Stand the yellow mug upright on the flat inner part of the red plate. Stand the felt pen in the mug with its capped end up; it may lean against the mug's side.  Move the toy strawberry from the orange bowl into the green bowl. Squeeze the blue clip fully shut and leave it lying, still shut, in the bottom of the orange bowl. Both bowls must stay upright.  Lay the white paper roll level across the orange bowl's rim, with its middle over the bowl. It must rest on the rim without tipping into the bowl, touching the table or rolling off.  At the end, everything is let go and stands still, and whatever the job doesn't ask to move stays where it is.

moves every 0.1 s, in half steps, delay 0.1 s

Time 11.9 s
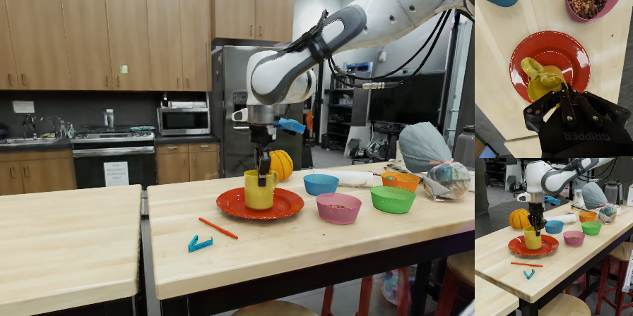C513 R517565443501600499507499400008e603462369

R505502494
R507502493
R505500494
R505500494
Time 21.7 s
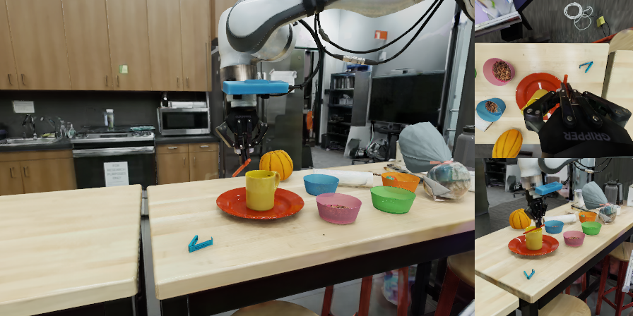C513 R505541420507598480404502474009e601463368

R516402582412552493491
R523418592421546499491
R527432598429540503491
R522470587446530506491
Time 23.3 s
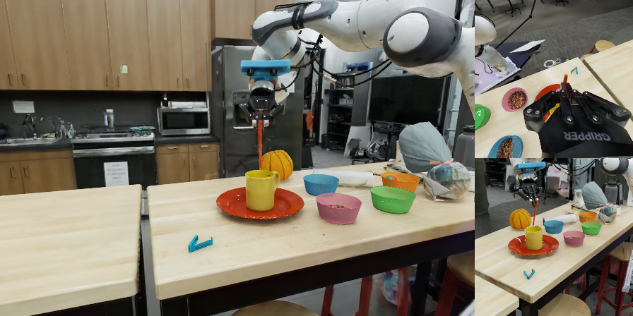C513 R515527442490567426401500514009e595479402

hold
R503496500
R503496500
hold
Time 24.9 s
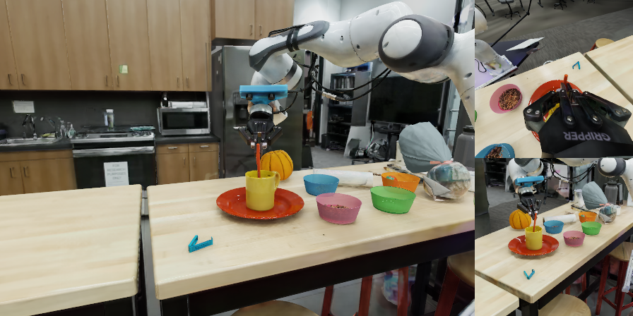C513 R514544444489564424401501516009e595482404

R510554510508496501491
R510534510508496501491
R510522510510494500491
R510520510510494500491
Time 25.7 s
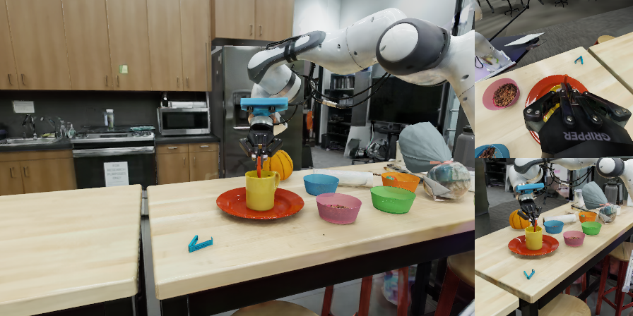C513 R515552445489565425401500515009e594483405

R503504498
R503500498
R503496498
R503496498
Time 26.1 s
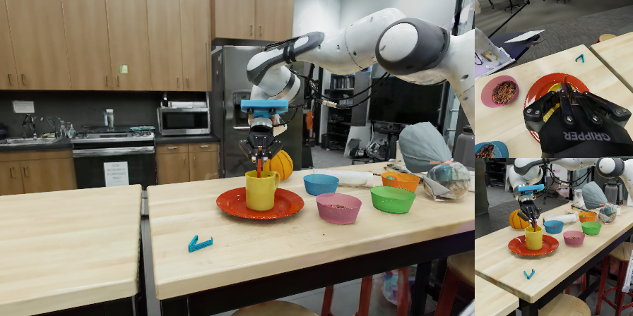C513 R515553445490567426401500513009e594483405

hold
hold
hold
hold
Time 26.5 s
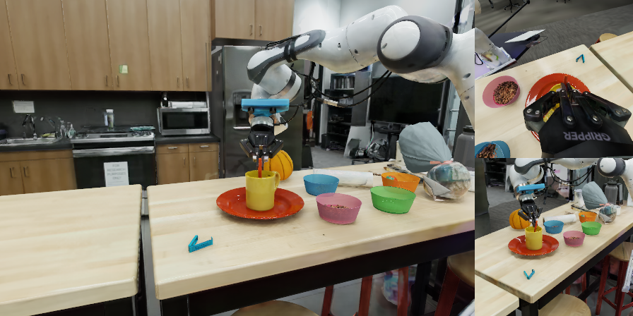C513 R515553445490567427401500513009e594482404

hold
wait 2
R498500501498500501540
R498500501498500501540
R498500501498500501540
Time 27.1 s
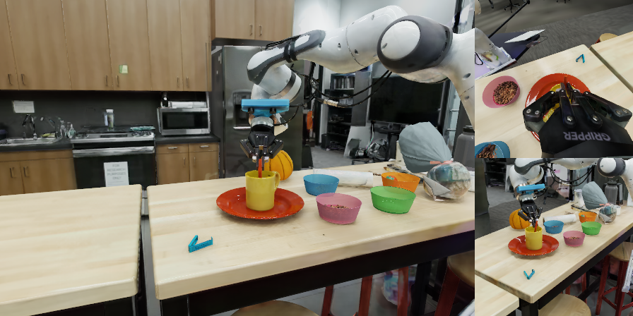C513 R515553445490567427401500513016e594482404

R498500501500500500535
R498500501500500500526
R498500501500500500516
R498500501499500498507
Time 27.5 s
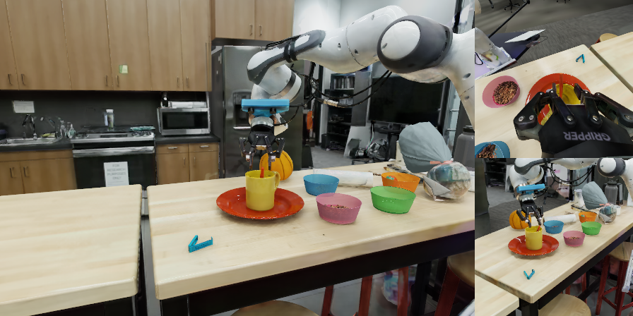C513 R515553445490567427401500513053e594482404

hold
hold
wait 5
R498466501
R500432500
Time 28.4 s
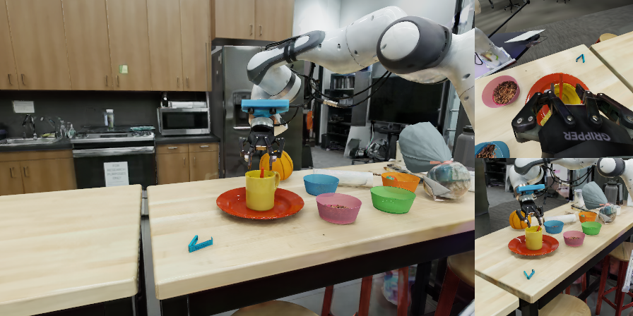C513 R515553445490567426401500513056e594482404

R516422506502500499500
R532424511504498499500
R576446525509492499500
R617466538514488495500
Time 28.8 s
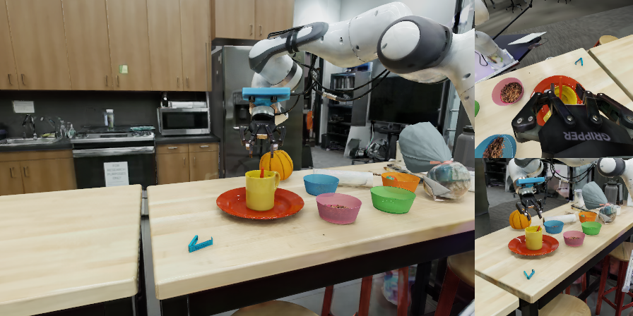C513 R517544447491568427401500512056e595482404

R652484550521480495500
R669494553525476494500
R675502551528472495500
R677508544531468495500
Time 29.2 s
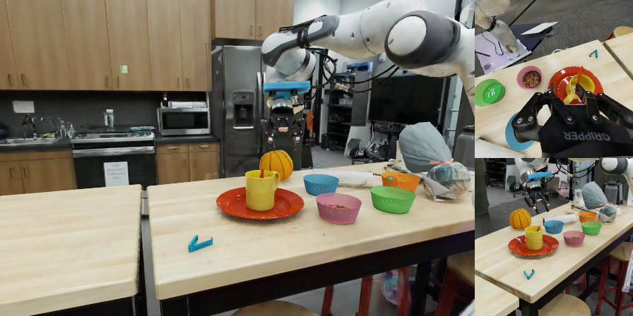C513 R538542457500576435400504504056e599479402

R677516540535464498500
R674524539539462500500
R676530538542460500500
R676532535543460502500
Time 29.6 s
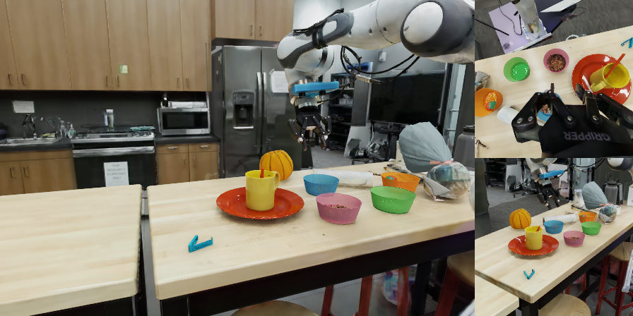C513 R563544468512585450401507489056e605473396

R678536531541458503500
R679540529541458506500
R678544527541458506500
R675548526539458507500
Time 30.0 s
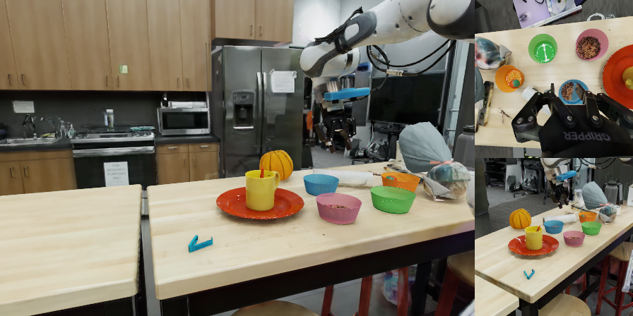C513 R588549479519594471405511472056e611466385

R671552524537460508500
R665556523535462508500
R661560524533464509500
R656562525530466508500
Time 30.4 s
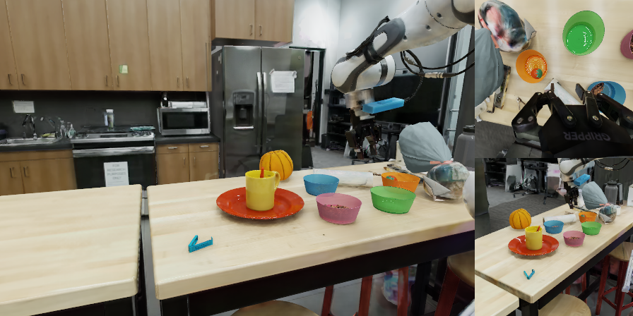C513 R614557488519598493410514459056e617462377

R633560519523472506500
R610558514518476505500
R563540502512482504500
R528526498507488503500
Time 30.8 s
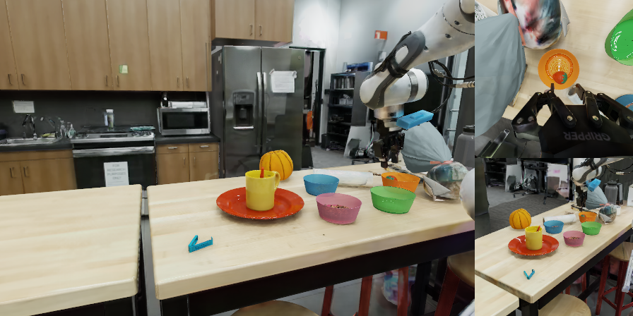C513 R635565493516598506415517451056e621462375

R504514495505492504500
R495508493504494502500
R497506492504494502500
R496506491502494503500
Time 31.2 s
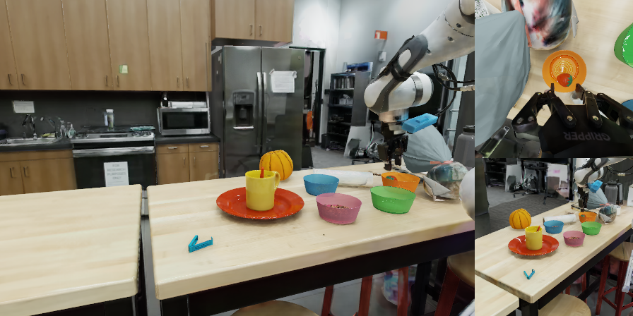C513 R637567494516598508416518450056e621462376

R498504490502496503500
R498500490
R499496491
R500494493
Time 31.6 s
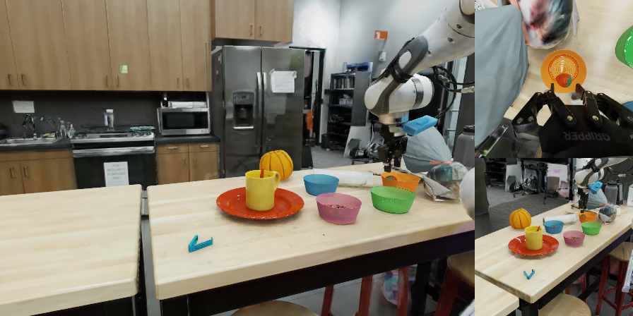C513 R637568493515598509417518448056e621462376

R501494494
hold
hold
hold
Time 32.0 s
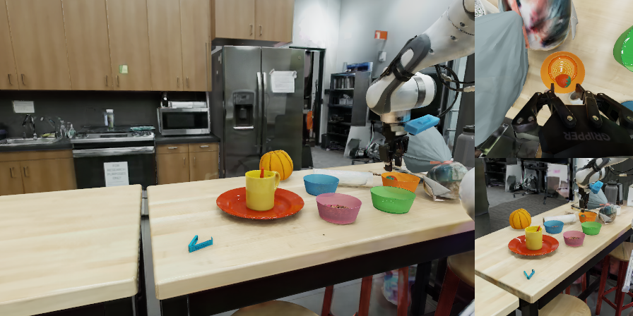C513 R637567492515598509416517448056e621461374

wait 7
R501522502500480500500
R504544499500460500500
R507560500500464500500
R511566502499478498500
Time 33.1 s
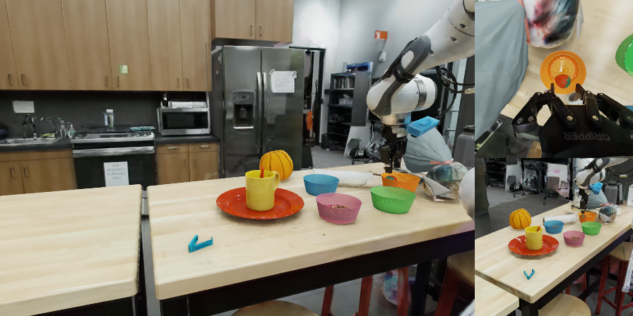C513 R637570492513598511422517439056e621461374

R511564505499490498500
R510562510
R509542509
R509526509
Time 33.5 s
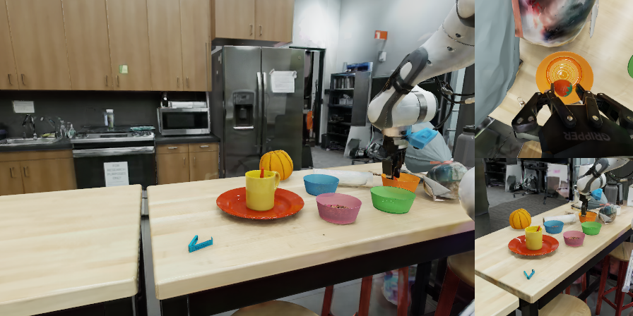C513 R638579492513599512426517435056e622463378

R507510507
R506502505
R506500505
R508500504
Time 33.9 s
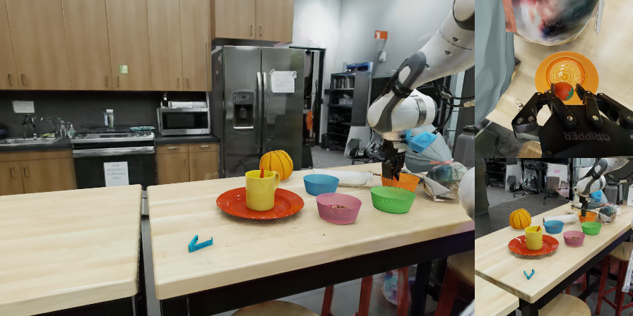C513 R638581493513599511427517434056e622463380

R507500503
R505500504
hold
hold
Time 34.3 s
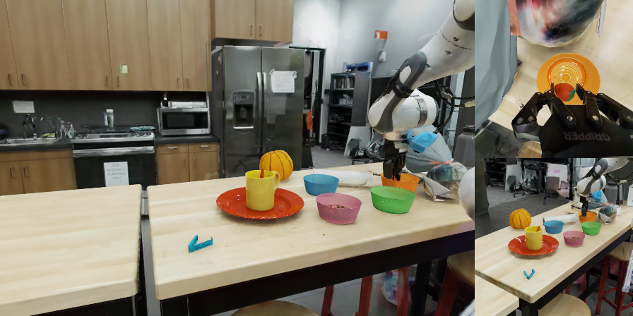C513 R639581493513598512427517434056e622463380

R498500504
hold
hold
hold
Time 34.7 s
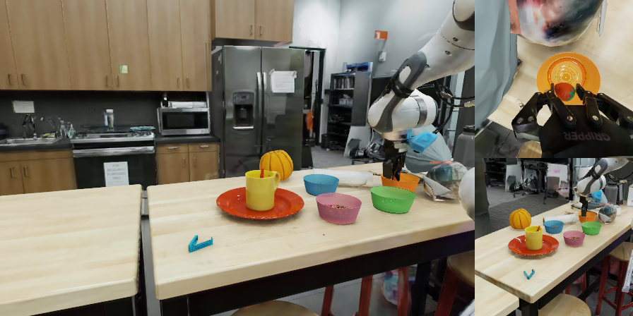C513 R638581493513598512427517434056e622463380

hold
hold
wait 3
R499500498500500500460
R499500498500500500460
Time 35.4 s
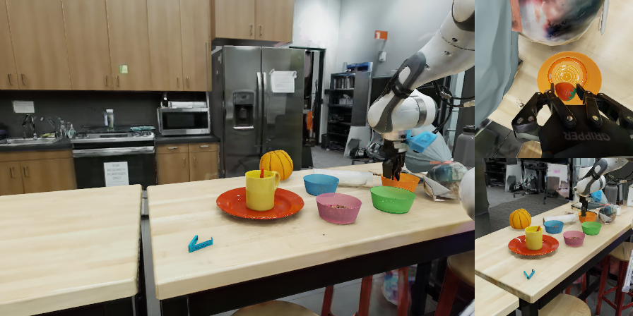C513 R639581493513598512427518434054e622463380

R499500498500500500460
R500500497498500501460
R500502497498500501460
R500502497498500501460
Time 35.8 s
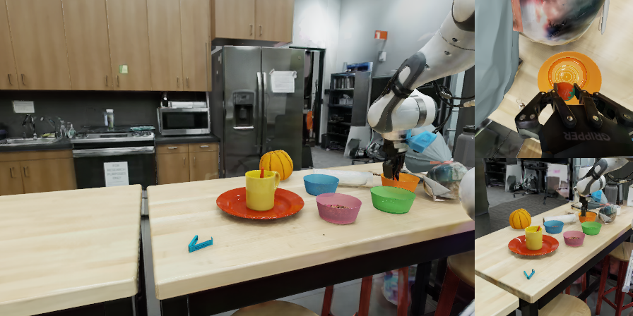C513 R639581493513598512427518434044e622463380

R500502497
R500502497
R500502497
R500502497
R495466493
R490432490
R481412477500502503490
R471400466501504502490
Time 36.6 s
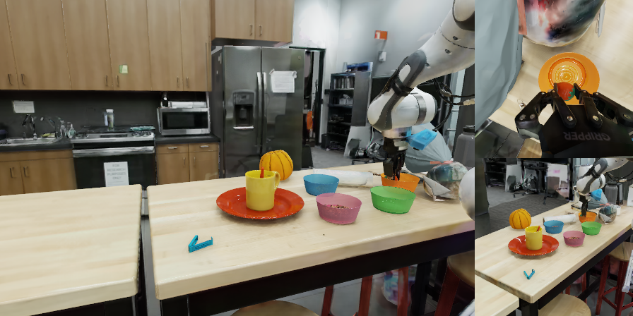C513 R639578493514599510427517434044e622463379

R451414427499510506490
R434430392497516510490
R418452355493526515490
R409466332493530517490
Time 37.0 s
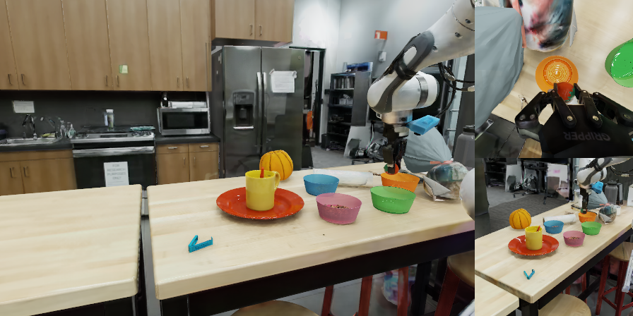C513 R633567485512599507424513436044e621460368

R406478321494532519490
R409486317495532518490
R424500339499528513490
R437512361501522509490
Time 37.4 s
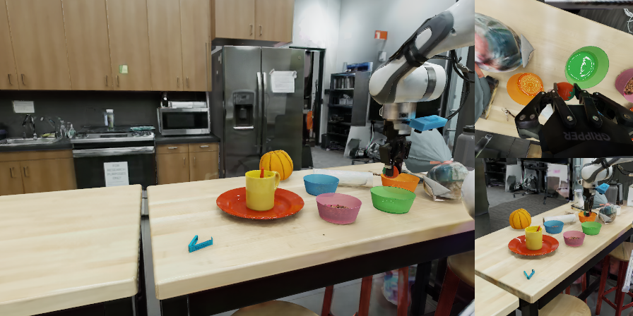C513 R620565463503600499415502447044e621459350

R459512407503516505490
R477508443502512503490
R488502472504508502490
R492498486504506502490
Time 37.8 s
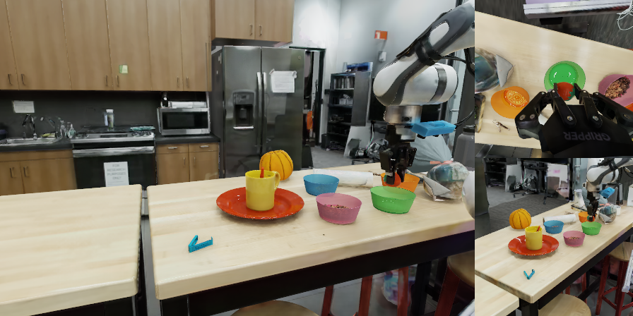C513 R615567450501600498412500452044e622460338

R494498492504506502490
R494498492504506499490
R495498493504504499490
R497498495
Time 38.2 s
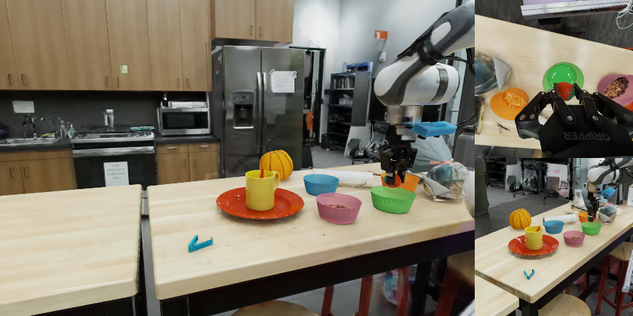C513 R614567449500600498411499454044e622461336

hold
hold
R502500503
R502502503
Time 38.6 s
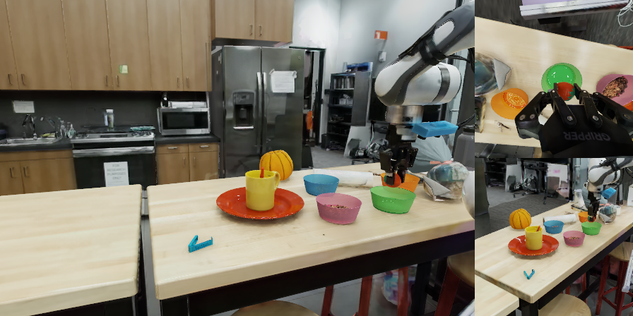C513 R614566448500600500411500454044e622461334

R502502503
R502502503
R502502503
hold
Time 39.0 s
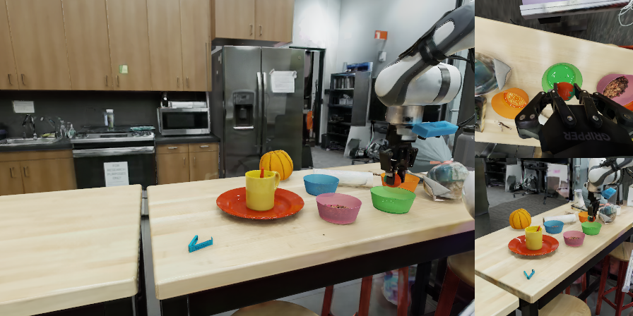C513 R614566448500600500411500454044e622461334

hold
hold
R500526503
R501552502
R500570500
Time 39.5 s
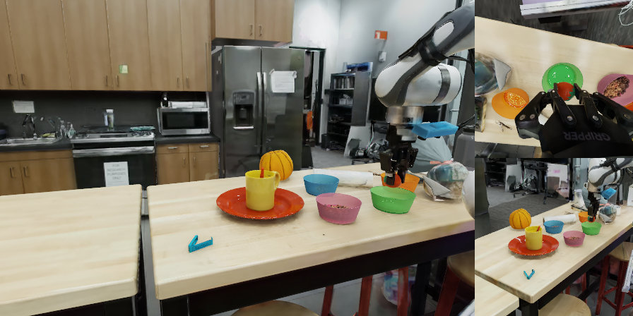C513 R614567448500600501411501455044e622461335

R502580499
R502568499
R500554500
R501532502
